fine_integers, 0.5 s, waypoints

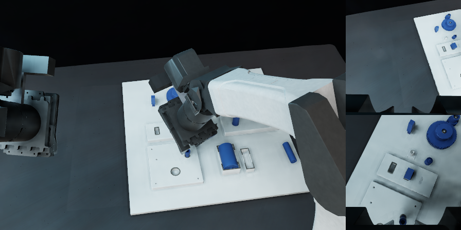R 351 -99 49, 40 18 -90, 39 -92 -1, 34. L 297 169 178, 59 -16 -79, -26 -97 0, 30. Camera -112 -3 708, 64 -9 -76, -15 -99 -2
35055,-9924,4906,-29074,-5861,-6763,3445,29735,16893,17837,28676,-3817,9826,2965

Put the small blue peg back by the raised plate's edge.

35204,-9756,3842,-29158,-6048,-6697,3394,29729,16895,17812,28688,-3844,9800,2956
